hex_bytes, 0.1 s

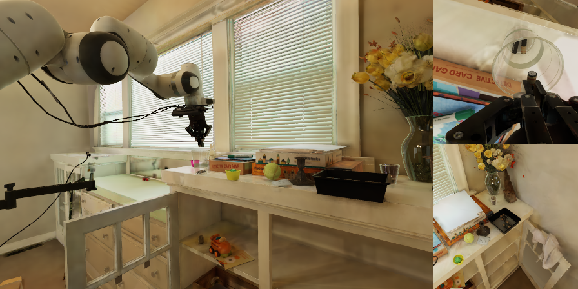R -74 26 978, 11 97 22, -90 0 44, 9. Camera 164, 0 3 100, 100 2 0

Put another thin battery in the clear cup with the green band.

82E7FE88780482D80DFFF
